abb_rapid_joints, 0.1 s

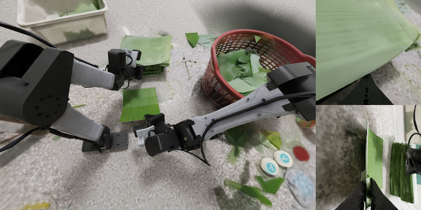R joints 102 73 21 -3 51 -23, 82 32 77, 69 50 -52, 58 4 81, 9. L joints -20 94 32 29 20 -8, 354 30 86, 61 -61 -50, -54 -79 31, 0. Camera -64 24 561, 38 -9 -92, -12 -99 5
T_ROB_R: MoveAbsJ [101.7,73.2,20.6,-3.4,50.7,-23.2], vmax, fine, tool0;
T_ROB_R: g_MoveTo 8.9;
T_ROB_L: MoveAbsJ [-20.5,93.7,32.5,28.6,20.5,-7.7], vmax, fine, tool0;
T_ROB_L: g_MoveTo 0.0;

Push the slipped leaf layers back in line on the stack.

T_ROB_R: MoveAbsJ [101.7,73.2,20.7,-3.4,50.7,-23.4], vmax, fine, tool0;
T_ROB_R: g_MoveTo 0.0;
T_ROB_L: MoveAbsJ [-20.6,94.6,29.6,31.7,22.1,-6.3], vmax, fine, tool0;
